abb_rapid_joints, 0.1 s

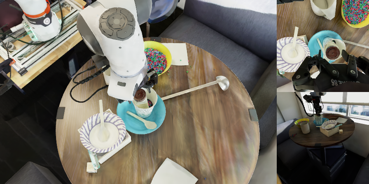R joints -3 23 -4 -92 9 118 9, 683 -50 146, 5 12 -99, 35 93 13, 70. Camera 890 -287 786, -30 34 -89, 75 67 0
MoveAbsJ [-3.4,22.7,-3.7,-91.7,9.1,117.7,9.2], vmax, fine, tool0;
g_MoveTo 70.3;

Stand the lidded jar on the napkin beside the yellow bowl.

MoveAbsJ [-3.1,21.6,-3.5,-94.0,9.0,120.3,8.7], vmax, fine, tool0;
g_MoveTo 30.0;
